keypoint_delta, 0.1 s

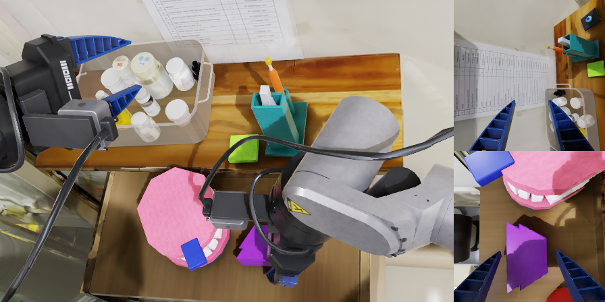R -139 724 228, -43 90 5, 12 0 99, 79. L -258 455 369, 55 51 66, -9 82 -57, 50. Camera 717, -25 85 46, 96 28 0

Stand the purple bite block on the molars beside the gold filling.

R500500500501500505500500495 L500500500500496503500504497
